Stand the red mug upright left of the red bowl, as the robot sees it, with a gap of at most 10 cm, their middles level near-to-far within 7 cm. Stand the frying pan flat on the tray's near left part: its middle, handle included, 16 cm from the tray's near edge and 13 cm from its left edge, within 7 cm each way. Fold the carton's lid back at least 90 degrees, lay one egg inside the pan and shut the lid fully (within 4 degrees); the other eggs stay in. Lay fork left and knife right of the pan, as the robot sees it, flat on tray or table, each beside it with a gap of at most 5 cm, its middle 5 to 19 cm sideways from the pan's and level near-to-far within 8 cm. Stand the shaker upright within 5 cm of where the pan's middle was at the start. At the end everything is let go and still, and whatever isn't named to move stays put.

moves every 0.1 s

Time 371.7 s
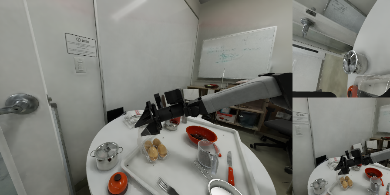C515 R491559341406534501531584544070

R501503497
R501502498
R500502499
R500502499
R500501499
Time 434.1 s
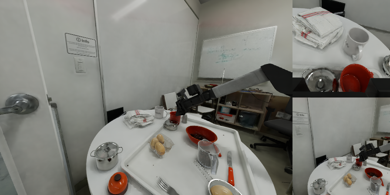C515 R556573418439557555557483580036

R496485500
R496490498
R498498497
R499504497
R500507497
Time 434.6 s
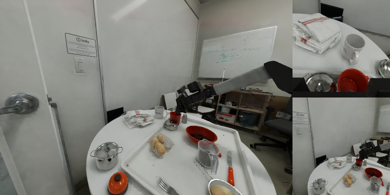C515 R555568419438555557558482580036

R500506498
R500506498
R500505499
R500505499
R500505499
R500505499
R500505499
R500505499
R500505499
R499499497
R499494495
R493493484499498500500
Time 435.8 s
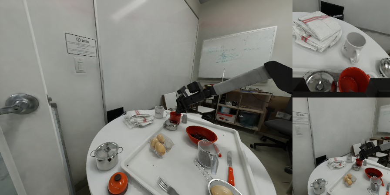C515 R556569418439556556557483580036

R487491472499497501500
R483492460497495500500
R480490456497495501500
R482488459497496501500
R485489460496496501500
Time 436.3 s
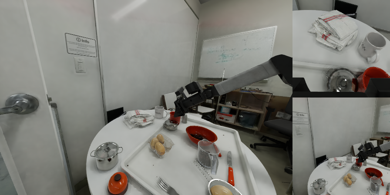C515 R548569403436559548551486585036

R487491461496497501500
R488493461496497501500
R487494458496496501500
R486494457495496501500
R486493459496496501500
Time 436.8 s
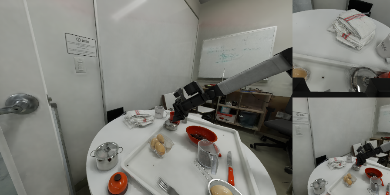C515 R541569387433562540544490589036

R486492459496496501500
R487493458495496501500
R488494458495496501500
R488495457494496500500
R490496458494496500500
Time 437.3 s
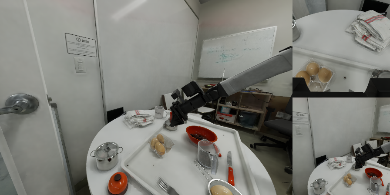C515 R534569371430564532537495593036

R491496462495497500500
R494495470496498500500
R497498476497499500500
R499500480497500500500
R501501483
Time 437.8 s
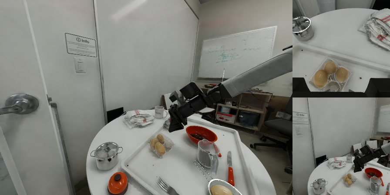C515 R529569360429566526533498594036

R501500486498500501500
R501500488
R500498490
R500498489
R500499489499500500500
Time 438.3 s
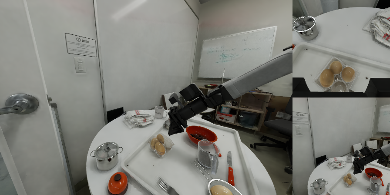C515 R528571356429566524532500595036

R501500490
R503499494
R504499496
R504499498
R505499498
R504499498
R504499498
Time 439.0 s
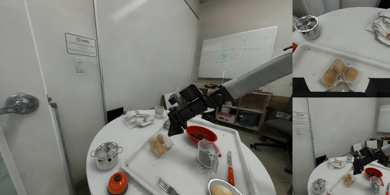C515 R527571355429566524532500595036

R504498498
R503497498
R501496499
R499496500
R499497500
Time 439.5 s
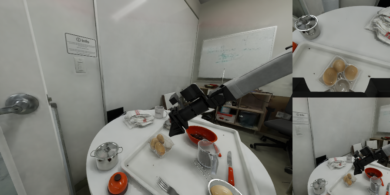C515 R528571354429566524533500595036

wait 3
R493503504
R487505509
R479509511
R476517512
R483531507
